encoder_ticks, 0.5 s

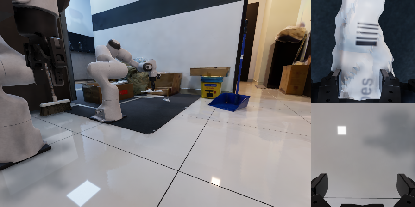R joints 1 -41 1 -153 0 112 46, 330 -242 315, 0 0 -100, -100 0 0, 85. L joints -32 -56 113 -99 56 116 -19, -49 907 122, 2 1 -100, 61 -79 0, 39. Camera 740 -413 347, -48 84 -24, 87 50 0
2059,1582,2054,307,2054,3324,2569,85,1684,1407,3337,921,2688,3363,1831,39

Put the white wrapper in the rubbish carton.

2059,1582,2054,307,2054,3324,2569,85,1918,1526,3218,850,2591,3295,1864,0
